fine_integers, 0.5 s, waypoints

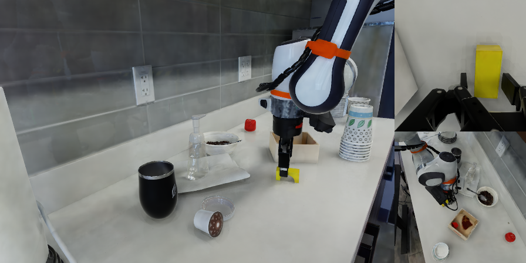R 451 -64 32, 7 -12 -99, -51 85 -13, 48. Camera 67 528 368, 76 -57 -31, -61 -79 -4
45109,-6392,3204,-8213,29908,-2014,4845

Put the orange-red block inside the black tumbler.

45449,-7605,7677,-8585,29841,-1753,4796
